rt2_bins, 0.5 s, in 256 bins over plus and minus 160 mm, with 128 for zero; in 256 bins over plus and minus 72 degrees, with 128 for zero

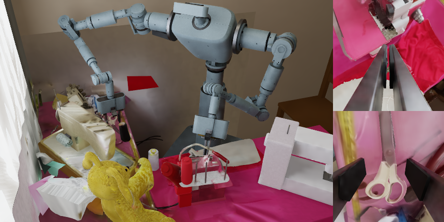R 281 -421 25, -3 -4 -100, 81 -58 0, 66. L 381 186 111, 50 8 -86, 17 -99 1, 2. Camera 1469 558 1132, -73 -39 -56, -47 88 0

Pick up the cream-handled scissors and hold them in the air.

0 128 128 123 128 128 128 68 136 61 78 128 128 143 255
